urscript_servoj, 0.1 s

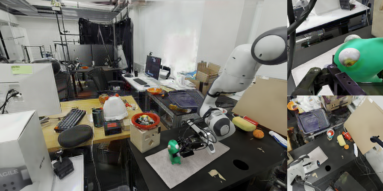R joints -4 68 -6 -101 111 113 23, 599 96 72, 48 78 -40, 80 -58 -18, 57. Camera 245 601 618, 72 -61 -35, -64 -77 1
servoj([-0.0668, 1.1822, -0.0991, -1.7677, 1.9382, 1.9728, 0.4038])
rq_move(84)

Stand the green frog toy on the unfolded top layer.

servoj([-0.0605, 1.1994, -0.1004, -1.7587, 1.9448, 1.9882, 0.4091])
rq_move(183)
